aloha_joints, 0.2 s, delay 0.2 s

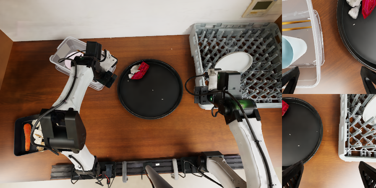R joints 0 63 59 -52 0 0, 287 -250 227, 56 -1 -83, 0 -100 1, 85. L joints -6 107 88 -53 2 29, 420 189 142, 29 -9 -95, -59 -80 -10, 92. Camera 26 34 897, 36 -2 -93, -5 -100 0
[-0.113, 1.876, 1.533, -0.918, 0.041, 0.514, 0.98, 0.002, 1.101, 1.029, -0.911, 0.005, -0.003, 0.90]

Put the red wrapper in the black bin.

[-0.435, 1.917, 1.394, -0.620, -0.160, 0.508, 0.56, 0.002, 1.101, 1.029, -0.910, 0.005, -0.003, 0.89]
